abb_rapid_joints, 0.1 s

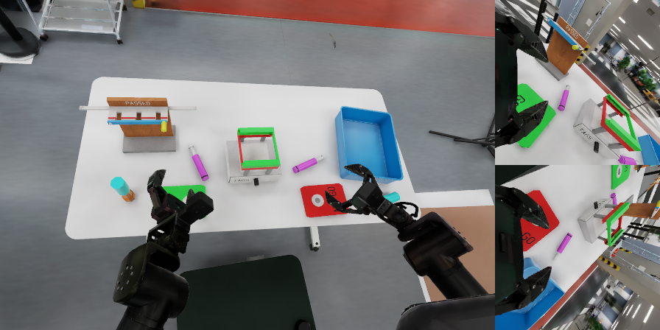R joints 25 -36 3 -118 8 21 18, 419 -264 86, 75 29 -59, 60 -67 44, 94. L joints 16 35 -17 -122 -15 36 -3, 461 227 107, 85 -13 -50, -45 -66 -60, 94. Camera 176 188 850, 37 -21 -91, -16 -97 16
T_ROB_R: MoveAbsJ [25.3,-36.5,3.1,-118.0,7.6,21.3,17.5], vmax, fine, tool0;
T_ROB_R: g_MoveTo 94.2;
T_ROB_L: MoveAbsJ [15.9,35.2,-17.3,-122.4,-15.2,36.3,-2.9], vmax, fine, tool0;
T_ROB_L: g_MoveTo 94.2;

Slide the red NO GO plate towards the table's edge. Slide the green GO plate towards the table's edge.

T_ROB_R: MoveAbsJ [22.8,-41.0,7.0,-118.4,12.7,23.0,19.7], vmax, fine, tool0;
T_ROB_L: MoveAbsJ [11.7,40.5,-21.8,-121.8,-19.3,39.0,-8.0], vmax, fine, tool0;
